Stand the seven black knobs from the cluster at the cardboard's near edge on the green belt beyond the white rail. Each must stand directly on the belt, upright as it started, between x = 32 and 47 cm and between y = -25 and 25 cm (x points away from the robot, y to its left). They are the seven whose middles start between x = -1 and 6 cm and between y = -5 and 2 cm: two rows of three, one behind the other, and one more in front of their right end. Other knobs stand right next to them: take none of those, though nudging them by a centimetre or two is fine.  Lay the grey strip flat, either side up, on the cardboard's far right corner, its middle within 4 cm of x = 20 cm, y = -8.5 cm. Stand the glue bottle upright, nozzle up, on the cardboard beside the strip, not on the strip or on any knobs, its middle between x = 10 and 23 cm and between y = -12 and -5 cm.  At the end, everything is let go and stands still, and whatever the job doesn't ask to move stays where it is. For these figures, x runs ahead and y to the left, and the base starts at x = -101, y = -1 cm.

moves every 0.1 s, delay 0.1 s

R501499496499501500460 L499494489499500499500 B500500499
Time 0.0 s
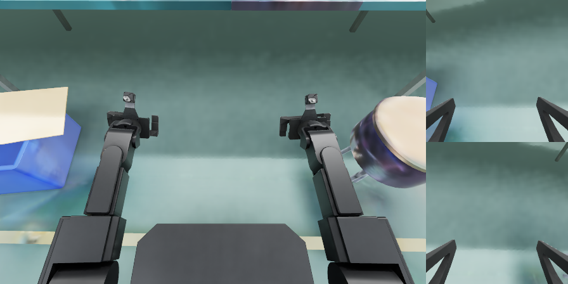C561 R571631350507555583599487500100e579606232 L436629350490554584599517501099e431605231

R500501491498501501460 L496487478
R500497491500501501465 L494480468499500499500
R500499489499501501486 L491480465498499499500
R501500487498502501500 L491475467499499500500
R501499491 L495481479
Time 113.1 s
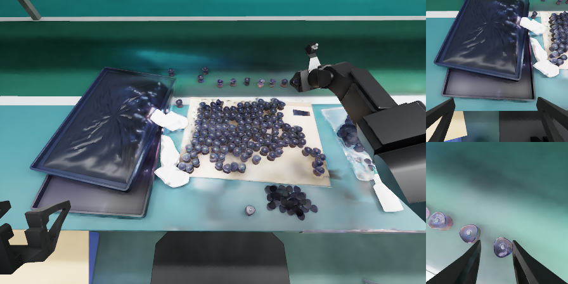C560 R575625385476572565594500535038e600578278 L426584267500570571600500500099e447594171

R496476460503496500500
R492483464504495500500
R492488467503496500500
R493489466503496500500
R494490464502496500500
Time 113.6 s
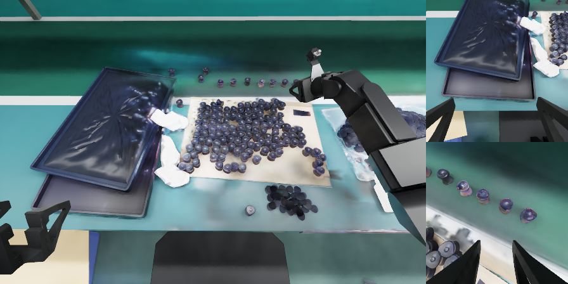C560 R569620367471572563591500541039e606585262 L426584267500570571600500500099e447594171

R494491465502496500500
R494490465503496500500
R494490464502496500500
R494491464501496500500
R493491466502496500500
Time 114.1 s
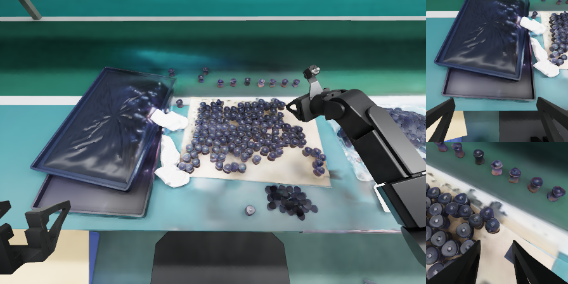C560 R563621350466572561588500548039e610589249 L426584267500570571600500500099e447594171

R492490465502496500500e506504470
R493491464502496499500e506503470
R493491465502497499500
R491492464502496499500
R493492465502496499500
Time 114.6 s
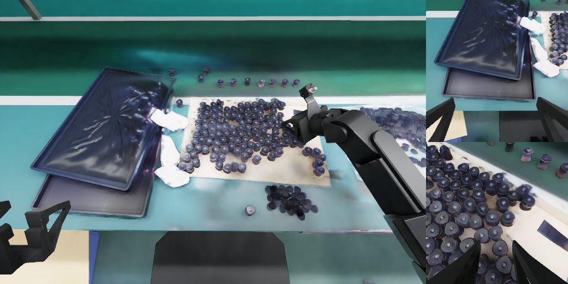C560 R556620333462571559584501554039e611592236 L426584267500570571600500500099e447594171

R495493465502496499500
R495493469502496499500
R497493473501497499500
R499493479
R502493486502499499500
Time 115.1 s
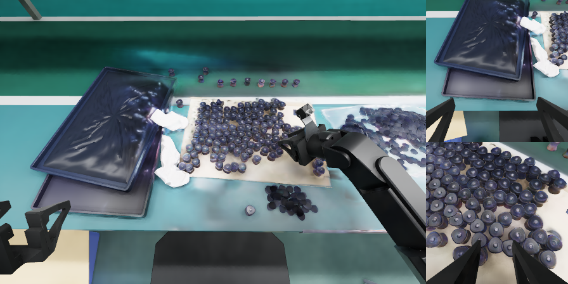C560 R551621318458571556581501559039e612592225 L426584267500570571600500500099e447594171

R504495488
R506497490
R505498490
R505498491
R505496492
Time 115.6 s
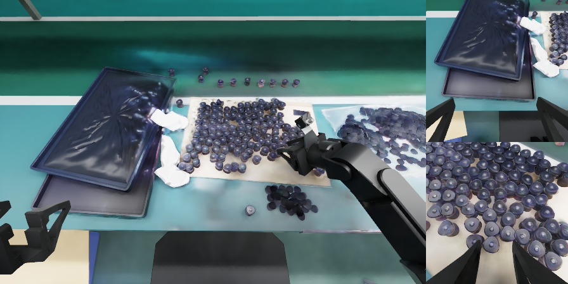C560 R550622313458571556580501559039e613591221 L426584267500570571600500500099e447594171

R506497492
R506497492
R507497493
R506495496
R507494499
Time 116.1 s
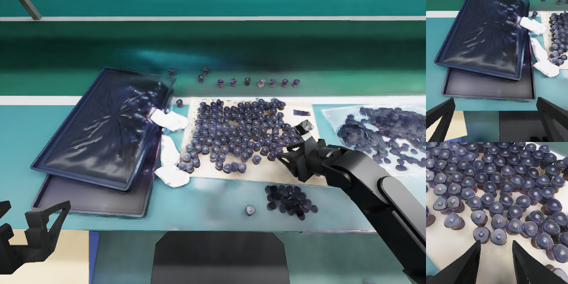C560 R549623310457571556580501559039e613591218 L426584267500570571600500500099e447594171

R506493500
R507493500
R507494500
R507494500
R505496500
R501497499
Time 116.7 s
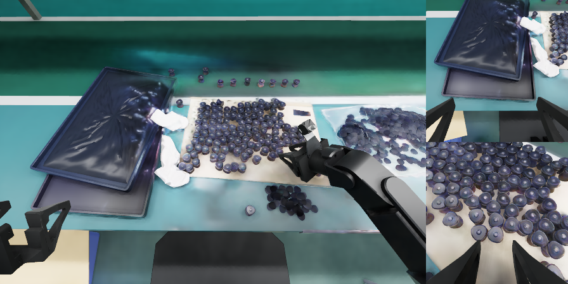C560 R550622310458571557581500559039e614590217 L426584267500570571600500500099e447594171

hold
hold
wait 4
R500508500500499500489
R500515499500499499489
R501516497498499499494
